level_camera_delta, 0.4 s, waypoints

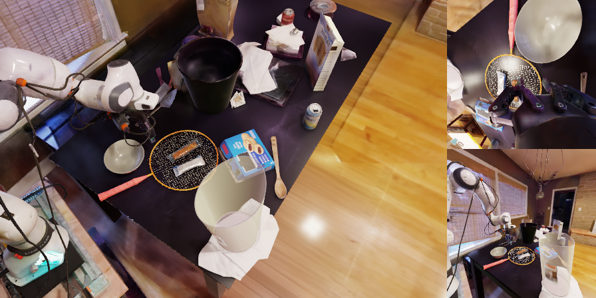R -303 1058 723, 13 97 -20, -57 24 79, 54. Camera 1174, 0 85 53, 100 0 0

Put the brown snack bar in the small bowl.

R637504493523501515501
